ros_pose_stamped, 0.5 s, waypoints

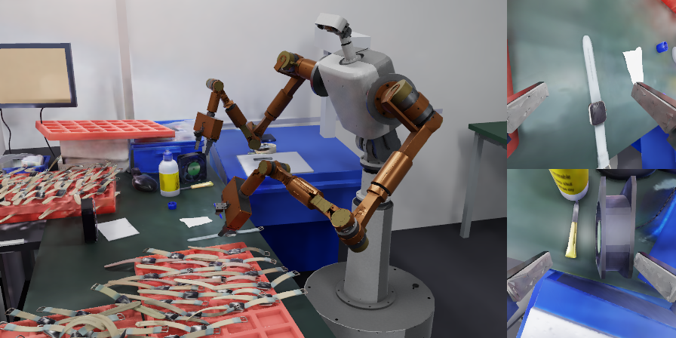R 428 -467 146, 31 7 -95, 23 -97 0, 84. L 517 105 71, 40 -45 -80, -16 -89 42, 84. Camera 968 1679 860, -32 -88 -34, -94 34 0
right_pose: {position: {x: 0.4282, y: -0.4670, z: 0.1462}, orientation: {x: -0.980, y: -0.113, z: -0.159, w: 0.019}}
right_gripper: {position: 0.0835}
left_pose: {position: {x: 0.5170, y: 0.1048, z: 0.0713}, orientation: {x: 0.949, y: -0.035, z: 0.218, w: 0.227}}
left_gripper: {position: 0.0837}

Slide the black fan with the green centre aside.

right_pose: {position: {x: 0.4331, y: -0.4960, z: 0.1415}, orientation: {x: -0.975, y: -0.134, z: -0.174, w: 0.022}}
right_gripper: {position: 0.0836}
left_pose: {position: {x: 0.5171, y: 0.1048, z: 0.0715}, orientation: {x: 0.948, y: -0.035, z: 0.218, w: 0.227}}
